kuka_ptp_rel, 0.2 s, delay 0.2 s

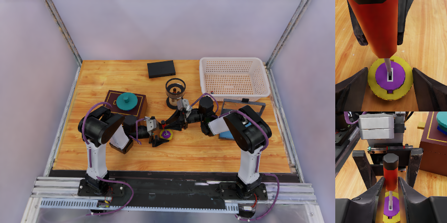R joints 30 112 44 65 -71 -2, 260 29 125, -19 98 -2, 98 19 -2, 18. L joints -27 115 23 76 52 14, 256 32 34, 18 -97 -17, -98 -18 -2, 65. Camera -167 0 976, 50 3 -86, 2 -100 -2

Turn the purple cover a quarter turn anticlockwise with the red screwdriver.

R: PTP_REL {A1 0.19, A2 -1.12, A3 0.13, A4 -2.15, A5 0.67, A6 -0.92}
R: GRIP(0.0)
L: PTP_REL {A1 -0.05, A2 0.09, A3 -0.11, A4 0.35, A5 -0.10, A6 0.25}
L: GRIP(24.5)
